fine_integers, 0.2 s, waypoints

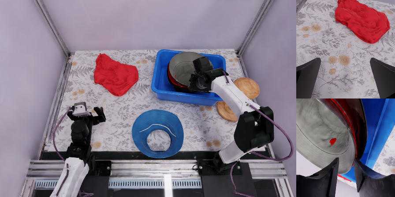R 378 -191 172, 48 -8 -87, -86 14 -49, 28. L 259 308 128, 99 7 -14, 9 -98 15, 92. Camera -186 16 976, 51 1 -86, 0 -100 -2
37773,-19117,17247,-17930,21001,-5497,2846,25860,30837,12820,23253,2577,20207,9240

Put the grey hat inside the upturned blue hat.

37794,-18822,16165,-18181,20741,-5412,2846,25862,30836,12828,23246,2578,20211,9240
